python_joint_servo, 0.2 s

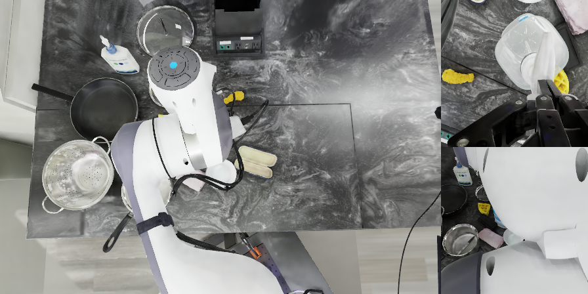R joints -16 14 0 -92 -1 106 -14, 615 -176 318, 1 -1 -100, 5 100 -1, 0. Camera 453 -150 957, 12 -7 -99, -52 -85 0
arm.servo_j([-0.278, 0.237, 0.004, -1.600, -0.013, 1.855, -0.237])
arm.gripper.move(0.000)

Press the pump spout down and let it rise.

arm.servo_j([-0.278, 0.240, 0.004, -1.640, -0.011, 1.892, -0.236])
